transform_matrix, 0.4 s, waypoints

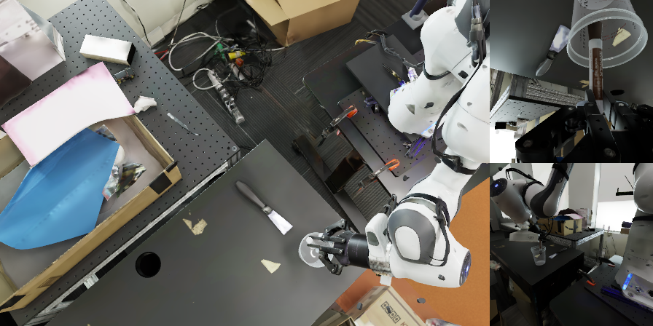R 512 150 170, 46 -54 -71, 76 65 0, 16. Camera 702 112 1131, -16 -23 -96, -83 55 0
matrix: -0.459 0.759 0.461 0.512 0.536 0.651 -0.538 0.150 -0.708 0.000 -0.706 0.170; gripper: 0.016

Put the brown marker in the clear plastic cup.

matrix: -0.456 0.764 0.457 0.514 0.546 0.646 -0.534 0.156 -0.702 0.006 -0.712 0.134; gripper: 0.000
